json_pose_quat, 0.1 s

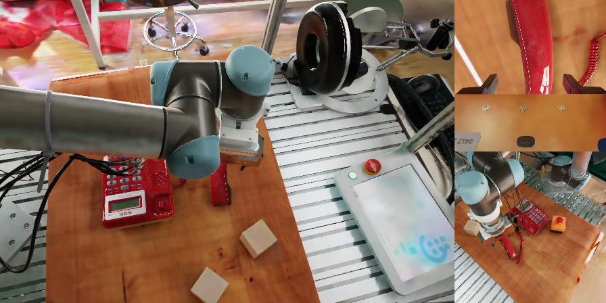R 609 40 66, -4 1 -100, -95 31 4, 79. Camera 479 -278 817, 17 42 -89, 97 -23 8
{"arm": {"position": [0.609, 0.040, 0.066], "rotation": [0.016, 0.585, -0.811, -0.015], "gripper": 0.079}}

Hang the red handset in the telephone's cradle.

{"arm": {"position": [0.608, 0.044, 0.067], "rotation": [0.001, 0.588, -0.809, 0.001], "gripper": 0.080}}
